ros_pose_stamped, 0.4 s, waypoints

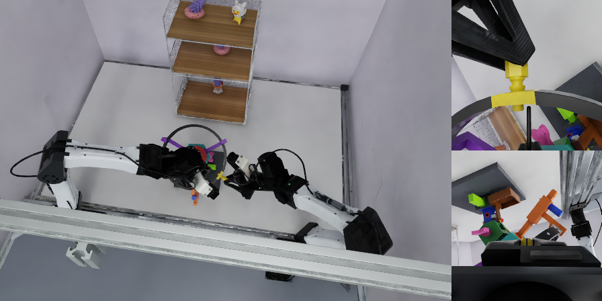R 149 -115 167, 15 86 -48, -94 28 21, 15. L 167 -46 189, 47 -53 -71, -46 54 -70, 3. Camera -390 -180 1202, 53 7 -84, 15 -99 1
right_pose: {position: {x: 0.1492, y: -0.1149, z: 0.1671}, orientation: {x: -0.471, y: 0.720, z: 0.373, w: 0.347}}
right_gripper: {position: 0.0149}
left_pose: {position: {x: 0.1667, y: -0.0462, z: 0.1889}, orientation: {x: -0.320, y: 0.867, z: -0.355, w: 0.139}}
left_gripper: {position: 0.0029}

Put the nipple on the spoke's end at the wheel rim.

right_pose: {position: {x: 0.1453, y: -0.1163, z: 0.1605}, orientation: {x: -0.472, y: 0.726, z: 0.373, w: 0.332}}
right_gripper: {position: 0.0000}
left_pose: {position: {x: 0.1667, y: -0.0465, z: 0.1876}, orientation: {x: -0.316, y: 0.870, z: -0.352, w: 0.141}}
left_gripper: {position: 0.0000}
